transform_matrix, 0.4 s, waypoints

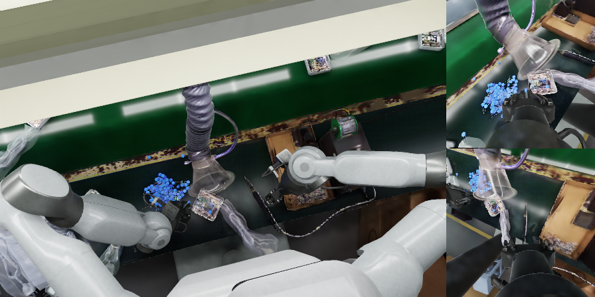R 216 -170 131, -17 21 -96, 37 -89 -26, 60. L 279 115 45, 29 -30 -91, -74 -67 -1, 10. Camera 171 12 1235, 22 -5 -97, -24 -97 0
right matrix: 0.914 0.370 -0.169 0.216 0.400 -0.893 0.208 -0.170 -0.074 -0.257 -0.964 0.131; gripper: 0.060
left matrix: 0.602 -0.745 0.287 0.279 -0.680 -0.667 -0.304 0.115 0.418 -0.012 -0.908 0.045; gripper: 0.010

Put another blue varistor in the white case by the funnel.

right matrix: 0.914 0.370 -0.168 0.216 0.399 -0.893 0.207 -0.170 -0.073 -0.256 -0.964 0.132
left matrix: 0.848 -0.353 0.395 0.269 -0.319 -0.936 -0.152 0.059 0.423 0.003 -0.906 0.050; gripper: 0.000
